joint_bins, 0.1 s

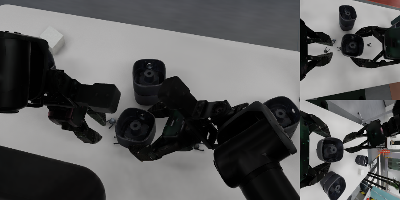R joints -33 -30 44 -89 -11 26 52, 477 7 76, 12 78 -62, 99 -15 0, 82. L joints -80 42 -99 -109 34 52 -25, 467 86 72, 22 -29 -93, -97 -2 -22, 26. Camera -13 -144 951, 55 13 -83, 23 -97 0

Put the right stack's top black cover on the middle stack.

133 138 117 120 125 150 103 112 153 128 161 133 150 142 158 73
